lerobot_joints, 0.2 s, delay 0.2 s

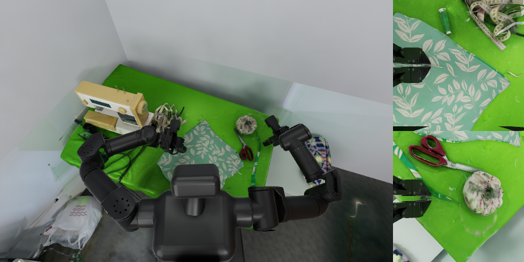R joints -13 -65 9 -109 -41 75 31, 452 -414 43, 29 18 -94, 51 -86 -1, 9. L joints -84 49 -96 -111 146 34 62, 407 77 70, 15 -16 -98, -26 -96 12, 4. Camera -150 -22 1275, 49 1 -87, -2 -100 -2
{"right_j1.pos": -13.0, "right_j2.pos": -65.2, "right_j3.pos": 8.7, "right_j4.pos": -108.9, "right_j5.pos": -40.9, "right_j6.pos": 75.2, "right_j7.pos": 30.6, "right_grip.pos": 8, "left_j1.pos": -84.1, "left_j2.pos": 48.6, "left_j3.pos": -96.1, "left_j4.pos": -111.3, "left_j5.pos": 146.3, "left_j6.pos": 34.3, "left_j7.pos": 62.1, "left_grip.pos": 4}

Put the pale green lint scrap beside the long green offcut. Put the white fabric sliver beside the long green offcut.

{"right_j1.pos": -9.8, "right_j2.pos": -65.9, "right_j3.pos": 9.2, "right_j4.pos": -105.8, "right_j5.pos": -40.7, "right_j6.pos": 70.0, "right_j7.pos": 30.2, "right_grip.pos": 0, "left_j1.pos": -85.2, "left_j2.pos": 45.3, "left_j3.pos": -96.1, "left_j4.pos": -108.5, "left_j5.pos": 141.4, "left_j6.pos": 41.8, "left_j7.pos": 56.3, "left_grip.pos": 0}
